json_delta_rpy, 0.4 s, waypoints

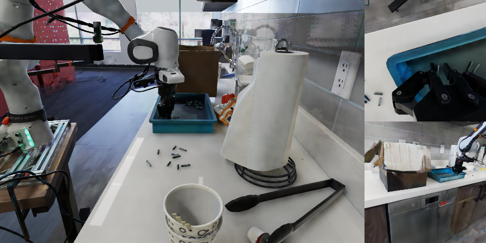R 533 -138 26, -2 0 -100, 54 84 -1, 26. Camera 383 -968 380, 23 89 -39, 97 -25 0

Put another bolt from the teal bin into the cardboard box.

{"arm": {"position": {"x": 10.0, "y": -5.3, "z": -10.5}, "rotation": {"roll": -0.1, "pitch": -1.5, "yaw": 0.4}, "grip": 0.29}}
